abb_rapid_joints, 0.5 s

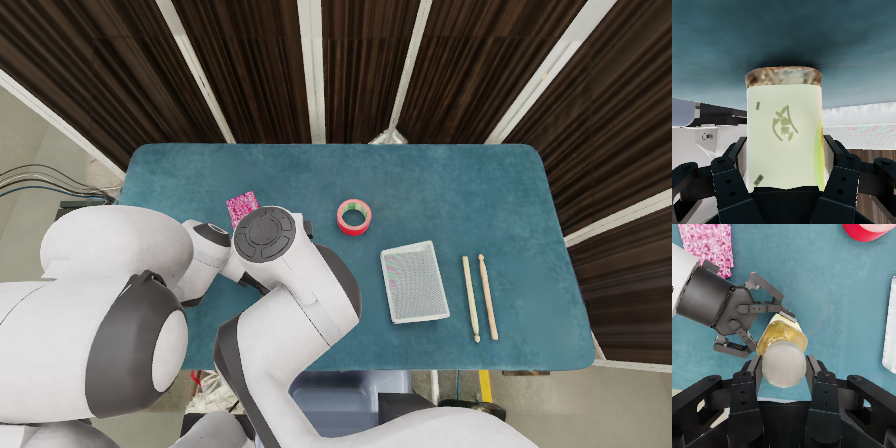R joints 23 -9 19 -140 3 131 -13, 347 61 232, 0 0 -100, 13 -99 0, 38. L joints -10 30 12 -135 -63 99 -57, 344 70 68, -38 -85 -36, 91 -41 0, 60. Camera 240 -16 868, 36 0 -93, 2 -100 1
T_ROB_R: MoveAbsJ [23.4,-8.8,18.7,-139.7,3.3,131.4,-12.7], vmax, fine, tool0;
T_ROB_R: g_MoveTo 38.3;
T_ROB_L: MoveAbsJ [-9.9,30.3,11.9,-134.5,-63.3,99.1,-57.2], vmax, fine, tool0;
T_ROB_L: g_MoveTo 60.1;

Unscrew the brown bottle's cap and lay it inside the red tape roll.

T_ROB_R: MoveAbsJ [16.5,4.7,11.7,-130.1,-1.6,134.6,-23.2], vmax, fine, tool0;
T_ROB_R: g_MoveTo 0.3;
T_ROB_L: MoveAbsJ [-9.4,30.7,12.5,-133.8,-62.4,98.5,-57.4], vmax, fine, tool0;
T_ROB_L: g_MoveTo 84.9;
